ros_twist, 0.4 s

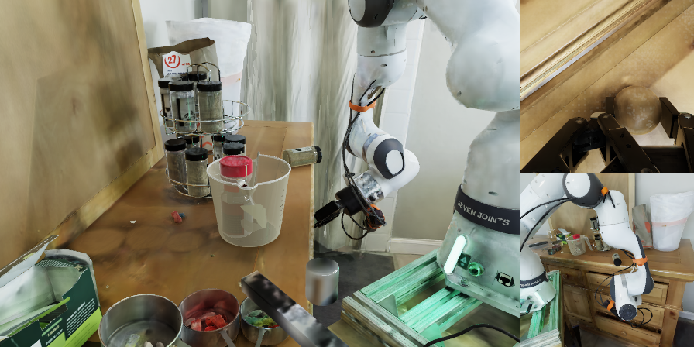R 438 5 -189, 28 85 -45, -56 52 64, 46. Camera -244 639 348, 76 -53 -38, -58 -82 0

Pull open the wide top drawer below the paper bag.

twist: {linear: {x: -0.113, y: -0.125, z: 0.002}, angular: {x: 0.00, y: 0.00, z: 0.00}}
gripper: {position: 0.006}
